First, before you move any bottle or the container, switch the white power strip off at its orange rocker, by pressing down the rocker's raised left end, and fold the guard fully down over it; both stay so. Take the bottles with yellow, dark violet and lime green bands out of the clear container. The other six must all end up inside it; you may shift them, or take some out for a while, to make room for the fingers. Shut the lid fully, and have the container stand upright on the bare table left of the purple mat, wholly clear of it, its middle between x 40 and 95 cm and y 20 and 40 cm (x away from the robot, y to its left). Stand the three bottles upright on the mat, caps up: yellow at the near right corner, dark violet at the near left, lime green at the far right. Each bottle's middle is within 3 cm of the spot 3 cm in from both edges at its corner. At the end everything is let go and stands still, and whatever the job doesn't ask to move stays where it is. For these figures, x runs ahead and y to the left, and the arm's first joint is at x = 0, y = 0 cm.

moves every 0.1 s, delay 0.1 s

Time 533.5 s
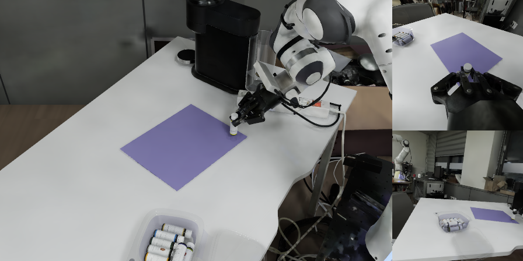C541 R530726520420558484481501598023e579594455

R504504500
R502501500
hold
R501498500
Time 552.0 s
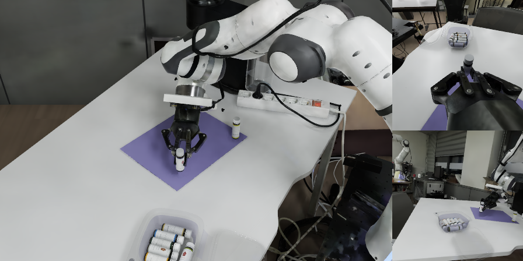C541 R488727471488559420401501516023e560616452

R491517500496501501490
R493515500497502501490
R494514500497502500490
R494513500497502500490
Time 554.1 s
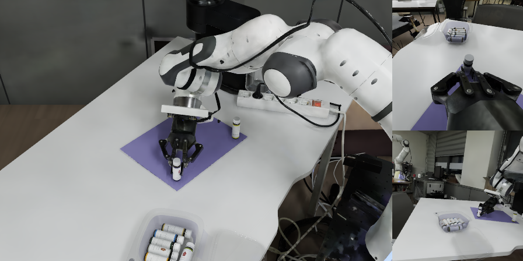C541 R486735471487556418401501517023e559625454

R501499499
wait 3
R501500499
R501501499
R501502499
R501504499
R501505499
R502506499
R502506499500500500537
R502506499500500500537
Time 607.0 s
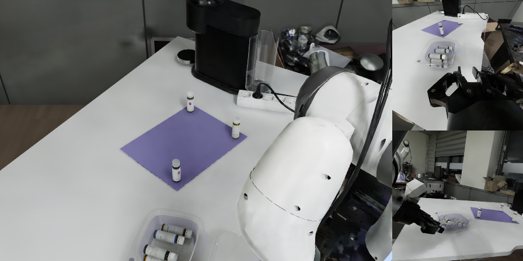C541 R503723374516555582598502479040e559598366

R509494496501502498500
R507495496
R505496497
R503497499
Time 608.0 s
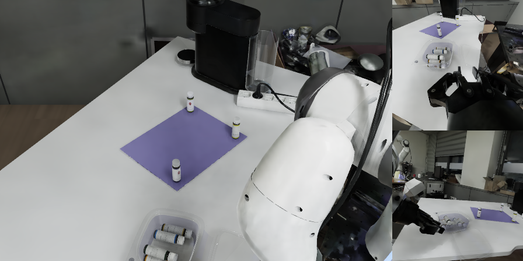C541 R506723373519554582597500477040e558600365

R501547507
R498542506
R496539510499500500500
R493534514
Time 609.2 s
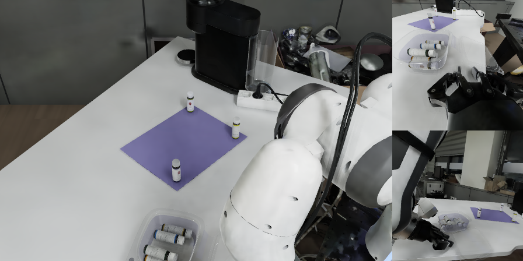C541 R509740385524552582596498473040e553606367

R507472507504496501500
R509461507506496501500
R506451507507495500500
R502447508508495500500
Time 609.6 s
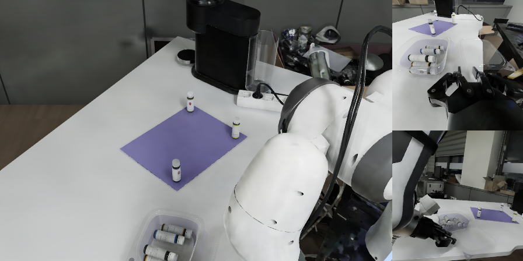C541 R511732385524549584596499473040e555603367

R492448510506494500500
R483450512505493499500
R473456514503491498500
R466461515502489497500
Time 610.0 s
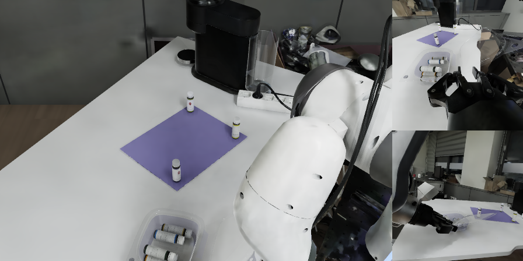C541 R507718387521544587597501476040e559597368

R459470515500486493512
R455477514499483490512
R453487513499481486509
R451495512499479483500
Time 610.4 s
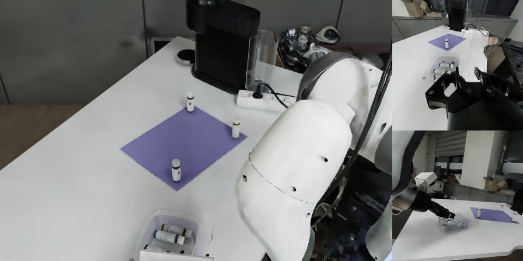C541 R496711390513543589599492490053e559595369

R453505510499478481500
R454514507498478480500
R458522505498478479500
R461526504499479480500
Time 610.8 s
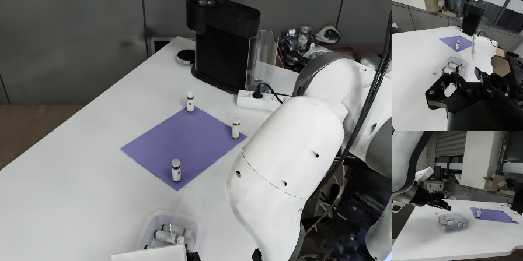C541 R486711392505543590597476506052e557597370

R466527502499481482500
R471527501499483483500
R475522493499486486500
R477517487498488489500
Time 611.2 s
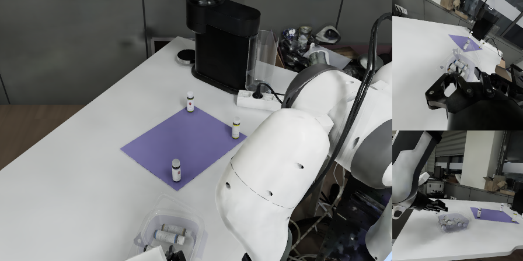C541 R480717392500543590590461518052e555601370

R479511478498489493500
R480505472497490495500
R482497468495492498500
R484489466493494500500
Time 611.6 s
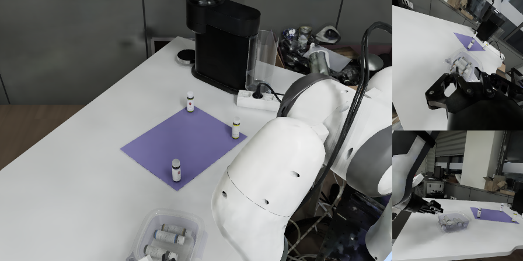C541 R477718386497546589587457525052e554603369

R489476473488499504537
R496463481484503507537
R501453487480506510534
R504448491477507512525
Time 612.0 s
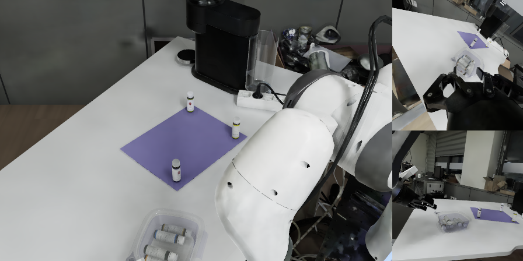C541 R473708377497557582591468526077e558596372

R508456496479506511516
R511465498483504509507
R512482499489501506500
R511496499493499503500
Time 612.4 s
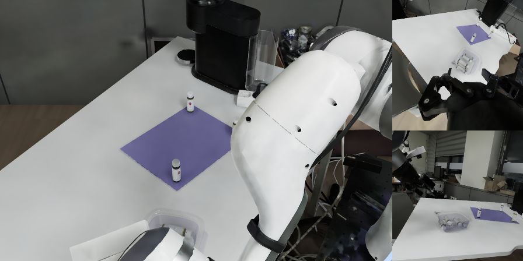C541 R474696377497568573595480523089e563587377

R509505498496498502500
R506508498497498501500
R504507499497498501500
R502505499497498501500
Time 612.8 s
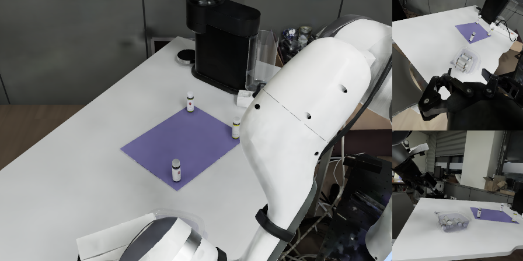C541 R476696376496569572595481524089e565584378

R501502500497498501500
hold
R501497501
R501497500
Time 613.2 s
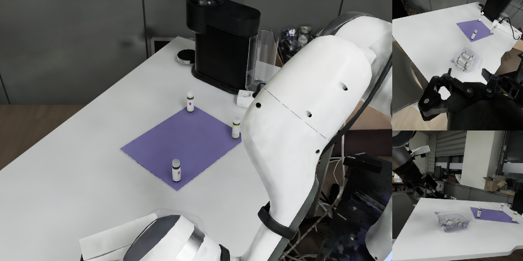C541 R476697376494571570595482525089e566583379

hold
hold
R499502500
R498502500
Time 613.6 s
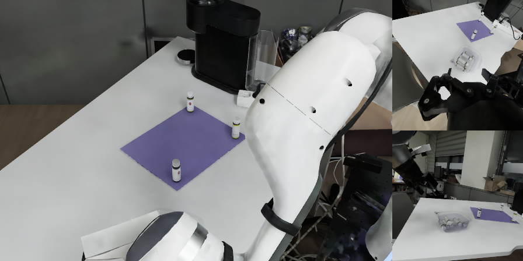C541 R476697376494571570595482526089e566582379

R498501500
R498501500
R498501500
R498501500
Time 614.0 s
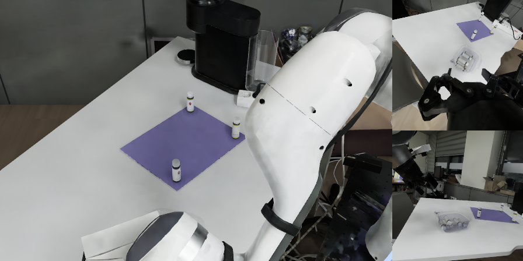C541 R476697376494571570595482526089e566582379

R498501500
R498501500
R498501500
R498501500
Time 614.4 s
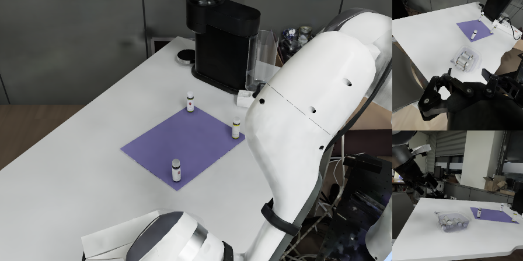C541 R476697376494571570595482526089e566582379

R498501500
R498501500
R498501500
R498501500
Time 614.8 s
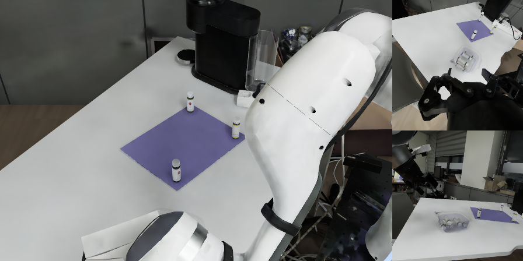C541 R476697376494571570595482526089e566582379

done
